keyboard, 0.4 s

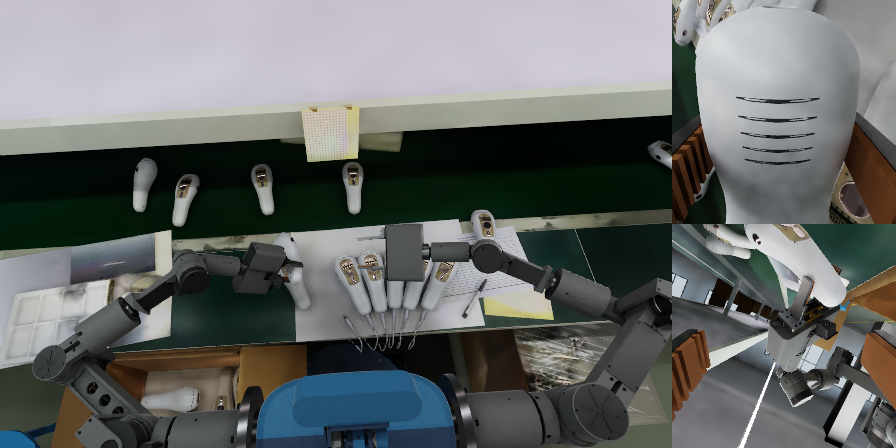R 49 883 369, -95 30 12, 1 41 -91, 63. L -135 968 350, 75 65 15, -49 68 -54, 47. Camera 1124, -2 89 46, 100 2 0

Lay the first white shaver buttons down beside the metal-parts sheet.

R> x1 L> a170 f62 s13 i11 e14 j29 x46
